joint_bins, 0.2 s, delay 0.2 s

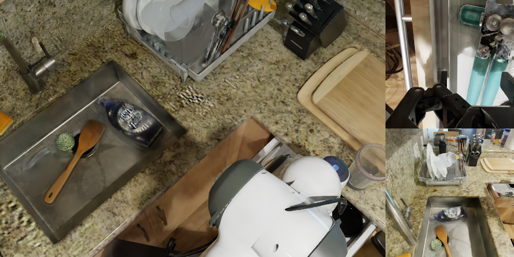R joints -29 17 -4 -147 4 163 87, 365 -251 100, -1 0 -100, 81 -59 -1, 70. Camera -13 4 1319, 43 9 -90, 19 -98 0

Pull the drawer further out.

128 121 129 116 129 134 128 201
